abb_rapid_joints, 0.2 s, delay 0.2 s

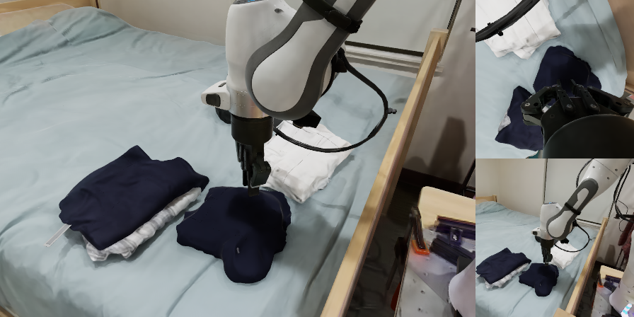R joints 11 4 -11 -148 -1 152 -45, 447 -1 103, 0 -1 -100, -73 69 -1, 28. Camera 202 489 534, 41 -72 -56, -87 -49 0
MoveAbsJ [10.8,3.8,-10.5,-147.8,-0.7,151.7,-44.7], vmax, fine, tool0;
g_MoveTo 28.2;

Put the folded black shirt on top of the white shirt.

MoveAbsJ [10.2,12.4,-9.0,-147.7,4.1,159.7,-47.6], vmax, fine, tool0;
g_MoveTo 27.5;
